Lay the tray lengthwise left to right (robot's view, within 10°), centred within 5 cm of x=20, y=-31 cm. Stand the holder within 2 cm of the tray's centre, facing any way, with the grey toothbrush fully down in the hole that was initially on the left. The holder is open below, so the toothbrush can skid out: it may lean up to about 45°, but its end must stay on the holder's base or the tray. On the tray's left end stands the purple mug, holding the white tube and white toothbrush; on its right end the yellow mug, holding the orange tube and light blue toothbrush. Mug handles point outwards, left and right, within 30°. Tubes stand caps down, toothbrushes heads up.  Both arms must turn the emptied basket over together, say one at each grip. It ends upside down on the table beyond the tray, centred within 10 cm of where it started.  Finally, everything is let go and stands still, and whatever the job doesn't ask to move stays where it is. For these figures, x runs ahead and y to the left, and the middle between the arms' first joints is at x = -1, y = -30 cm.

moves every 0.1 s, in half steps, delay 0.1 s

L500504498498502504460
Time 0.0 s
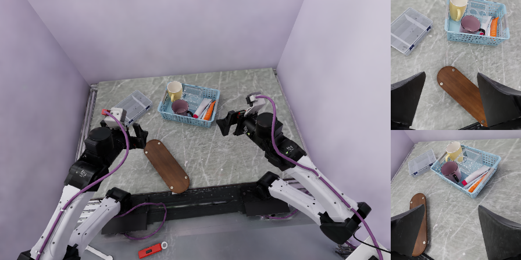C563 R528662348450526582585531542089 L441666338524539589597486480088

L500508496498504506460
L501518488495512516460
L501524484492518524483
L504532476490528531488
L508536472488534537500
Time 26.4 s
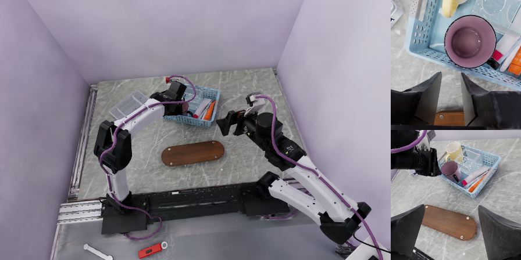C563 R528662348450526582585531542089 L470706386493579561600502508034

L480480525
L483480521502496500500
L483480519
L481480521
L480478525504496498500
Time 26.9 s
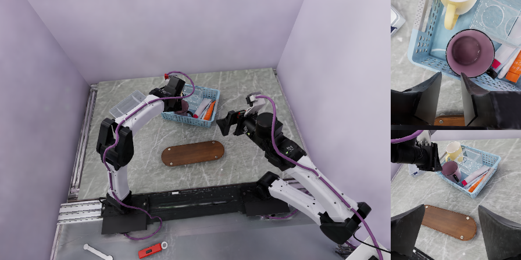C563 R528662348450526582585531542089 L470705390493579561600501509034

L478478525504494498500
L481478521
L485478517
L485480511
L484484507
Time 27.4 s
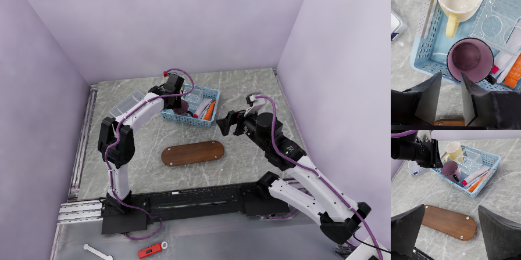C563 R528662348450526582585531542089 L469704393493578562599501510034

L484484507
L484484507
L486484505
L490486503
L496490500
L500492498
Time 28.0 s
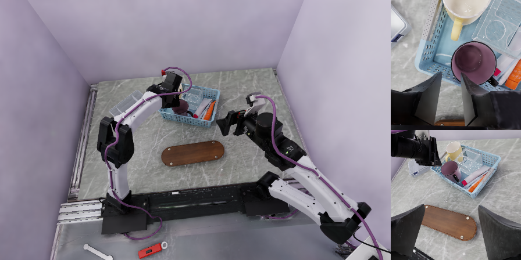C563 R528662348450526582585531542089 L467703394492578562599501512034

L502494498
L502494500
L502494500
L502494500
L502494500
L502494500
L502494500
L502494500
L502494500
L504494504504502498500
L505492508504502496500
L505502514506502496500
L505512520506500496500
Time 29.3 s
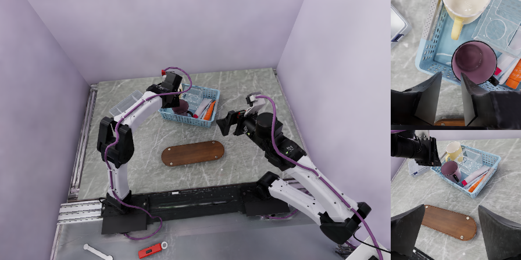C563 R528662348450526582585531542089 L467703394492578562599501511034

L502526526506500496500
L500542526
L497546520
L493560516
L491572509494500504500
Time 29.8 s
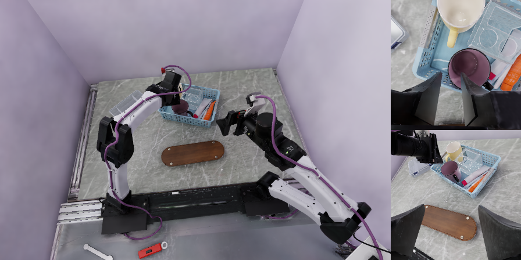C563 R528662348450526582585531542089 L468701397495575566599497511034

L491578509492498505500
L492574505492498505500
L492570505492498505500
L490564503492498503500
L490564505494498504500
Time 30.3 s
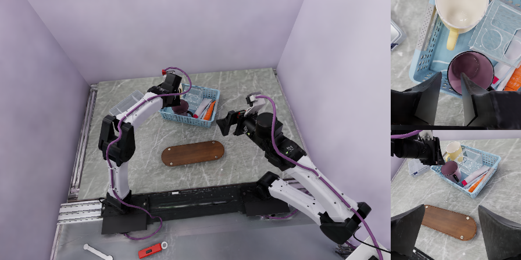C563 R528662348450526582585531542089 L468706398495576565599498510034

L488568503492498505500
L488572499490498505500
L490566497490500505500
L490560497492498505500
L490554497492498503500
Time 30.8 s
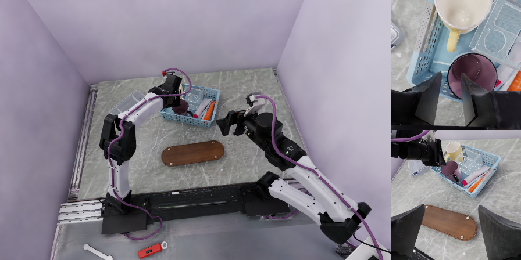C563 R528662348450526582585531542089 L468708399494576565599498511034

L490552497494498504500
L490552497492498503500
L490552497492498503500
L490546497492498503500
L494530498
L498510498
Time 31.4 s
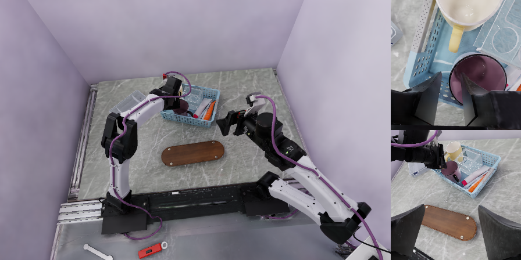C563 R528662348450526582585531542089 L466714399493578562599500511034

L502494502
L502492502
L502492500
L502494500
L502494500
L502494500
L502494500
L502494500
L500494500
L500494500
L500494500502502500466
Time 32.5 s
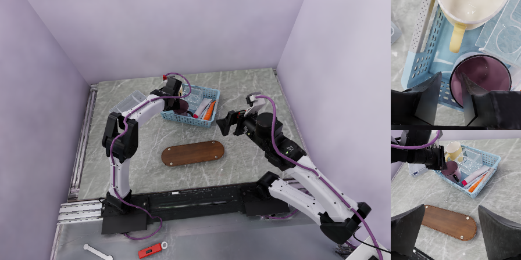C563 R528662348450526582585531542089 L466716399492578562599501512034

L500494500502500500466
L500494500502500500478
L500494500502500500495
L500494500502500500495
L500494500502500500495
L500494500
L500494500
L500472500502498498495
L500452500
L498426496
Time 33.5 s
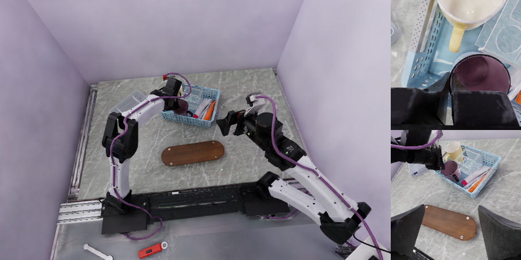C563 R528662348450526582585531542089 L466716399493579561599501511006

L497402492500498500495
L496372494
L497352492502500498495
L502344494506508498495
L506344498508516499495
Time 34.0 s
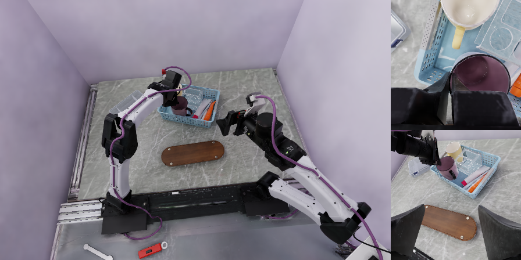C563 R528662348450526582585531542089 L466705398491580559599503511006

L510358493510530501495
L515372487508542503495
L514390475506550506495
L512394471503554508495
L512404467503554508495
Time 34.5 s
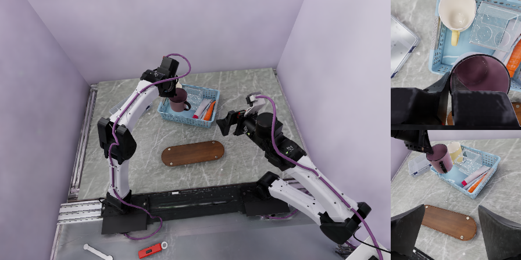C563 R528662348450526582585531542089 L467687396499580560600506493006

L512410467503554508495
L513432461499554508495
L515450457495556510495
L517464455491558509495
L521472453489560509495
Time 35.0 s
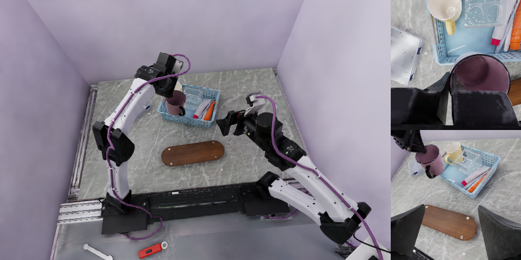C563 R528662348450526582585531542089 L467681390509584554592514464006

L521472453490558505495
L521476453490558503495
L521478451490558503495
L521480447490560503495
L524482443488562501495
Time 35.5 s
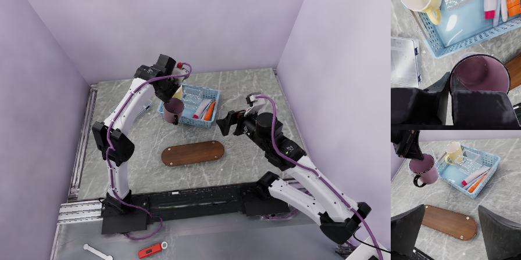C563 R528662348450526582585531542089 L468683383517590541576514436006

L524486439488564499495
L524488435486564497495
L524492433486562495495
L524496431484562495495
L525500427482564493495
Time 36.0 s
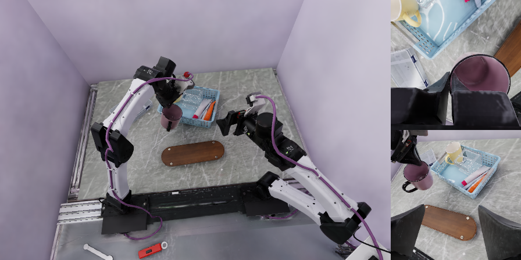C563 R528662348450526582585531542089 L470685376526593527551511415006

L525502425483566491495
L525502421483566489495
L523500421483564487495
L525498421483562485495
L527498420483562481495
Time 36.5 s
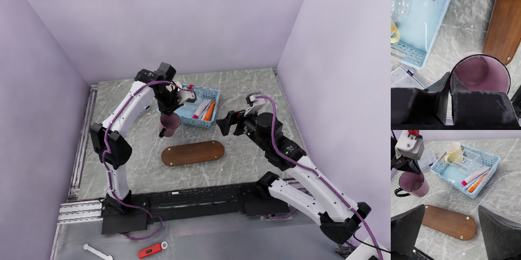C563 R528662348450526582585531542089 L471688368533594511520504402006

L525500417481562479495
L526502413481562477495
L528500414482562473495
L528498414482560471495
L527496416484558469495
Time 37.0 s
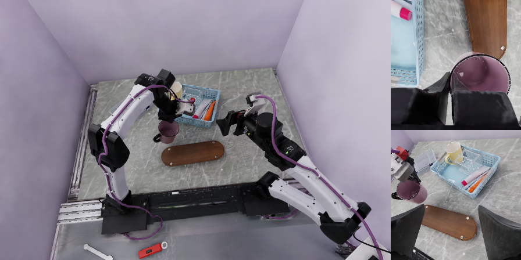C563 R528662348450526582585531542089 L474692359541591494487499401006

L528496414482558467495
L526496409482556463495
L526496411482552463495
L524498413482548461495
L523504429484536467495
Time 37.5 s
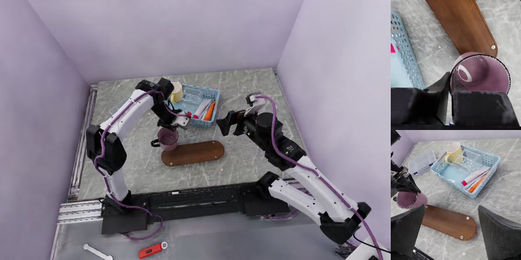C563 R528662348450526582585531542089 L476695350548585477455501411006

L520512443486524473495
L517522457485512479495
L518524467487506483495
L518514475487502485495
L517510477487500485495
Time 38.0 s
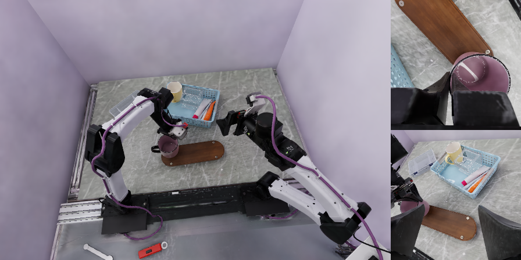C563 R528662348450526582585531542089 L477703344550581468444502417006

L516506475485500487495
L514508471483498489495
L512502471483498489495
L512502471483498489495
L512502471481498491495
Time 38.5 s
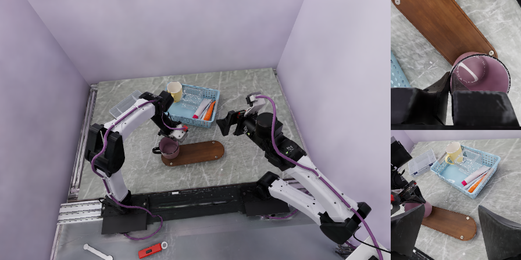C563 R528662348450526582585531542089 L477707344550581469443504418006

L512500469481498491495
L510500469481498491495
L508502464478498493495
L508498464478498493495
L508498466478498493495
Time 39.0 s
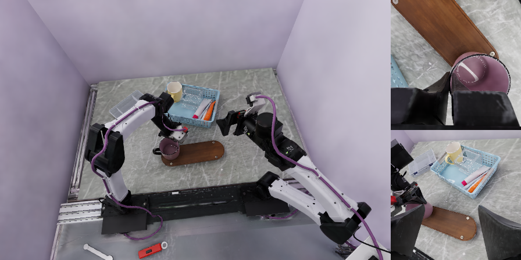C563 R528662348450526582585531542089 L477709343551580469443504418006

L508498468478498493495
L508498468478498493495
L508498468478498493495
L508498468478498493495
L508498470480498495495
L506496474482498495495
L503498478486498497495
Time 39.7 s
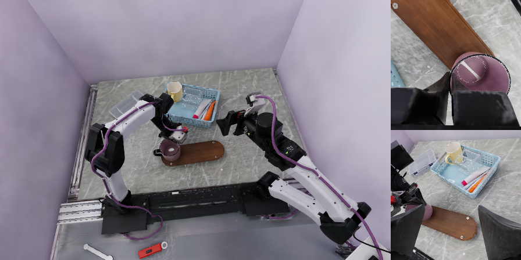C563 R528662348450526582585531542089 L478708342553578466443503418006

L501500484488498499495
L499502492494498502495
L498504498
hold
hold
